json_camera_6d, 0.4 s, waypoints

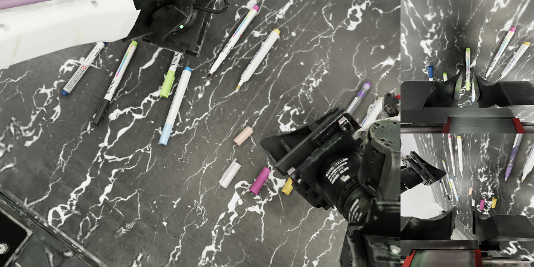R 106 21 665, -28 -50 82, 63 56 55, 38. L -29 -141 768, 12 -18 98, 95 29 -6, 25. Camera 760, -2 -19 -98
{"right": {"position": [0.106, 0.021, 0.665], "rotation": [0.730, -0.665, -0.159, 0.625, 0.555, 0.548], "gripper": 0.038}, "left": {"position": [-0.029, -0.141, 0.768], "rotation": [0.273, -0.940, -0.205, 0.955, 0.291, -0.061], "gripper": 0.025}}

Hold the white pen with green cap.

{"right": {"position": [0.106, 0.021, 0.665], "rotation": [0.730, -0.665, -0.159, 0.625, 0.555, 0.548], "gripper": 0.038}, "left": {"position": [-0.031, -0.134, 0.783], "rotation": [0.290, -0.936, -0.200, 0.949, 0.307, -0.063], "gripper": 0.026}}
